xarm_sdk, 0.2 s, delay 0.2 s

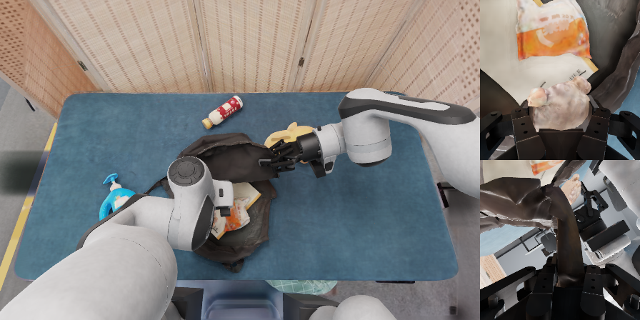R 436 -38 210, -27 94 -20, -83 -12 55, 10. L 306 125 89, -5 2 -100, -99 -11 5, 57. Camera 150 6 878, 40 3 -92, 5 -100 -1
right.set_servo_cartesian([436.4, -38.2, 210.0, 109.8, 54.3, -147.8])
right.set_gripper_position(96)
left.set_servo_cartesian([305.9, 125.2, 89.0, 177.3, 1.2, -83.7])
left.set_gripper_position(573)

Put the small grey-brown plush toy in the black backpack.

right.set_servo_cartesian([436.4, -38.2, 210.0, 109.9, 54.4, -147.7])
right.set_gripper_position(0)
left.set_servo_cartesian([308.2, 122.9, 69.8, 178.1, 1.4, -83.3])
left.set_gripper_position(184)
